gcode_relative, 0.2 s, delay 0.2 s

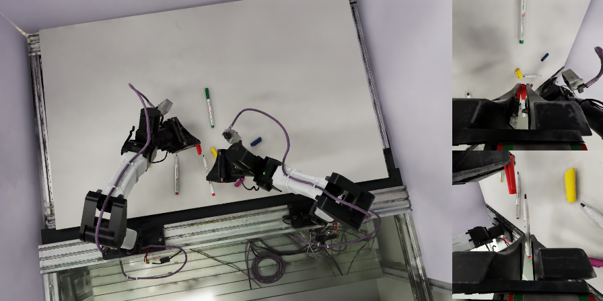R 170 25 67, 25 72 -65, 5 -68 -73, 9. L 286 61 79, 24 -71 -66, 8 -66 74, 14. Camera 15 5 1390, 17 -3 -99, -16 -99 0

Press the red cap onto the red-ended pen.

T1 G91 G1 X0.0 Y0.0 Z-0.5 A0.0 B0.0 C0.0 S0.0
T2 G91 G1 X0.0 Y0.0 Z0.0 A0.0 B0.0 C0.0 S0.0
